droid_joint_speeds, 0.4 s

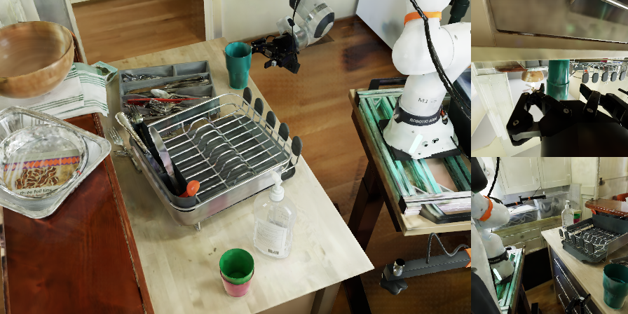R joints -80 47 14 -113 73 92 -157, 433 -333 62, 82 58 2, -58 82 0, 84. Camera 644 981 1035, -7 -67 -74, -99 11 0

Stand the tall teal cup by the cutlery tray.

done
